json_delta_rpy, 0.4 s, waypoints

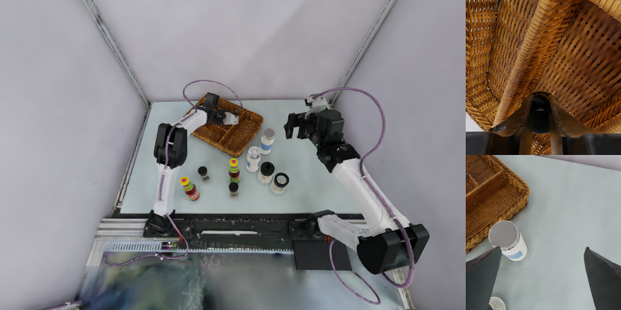R 358 -224 270, 92 21 -34, 22 -97 0, 85. L 576 118 54, 53 -35 -77, -81 7 -58, 14. Camera -119 10 848, 50 3 -87, 1 -100 -2

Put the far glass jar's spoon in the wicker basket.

{"right": {"position": {"x": -0.1, "y": 0.0, "z": 0.3}, "rotation": {"roll": 0.1, "pitch": 0.1, "yaw": -0.8}}, "left": {"position": {"x": 0.9, "y": -0.1, "z": 2.7}, "rotation": {"roll": 0.0, "pitch": 0.1, "yaw": 0.1}, "grip": 0.37}}
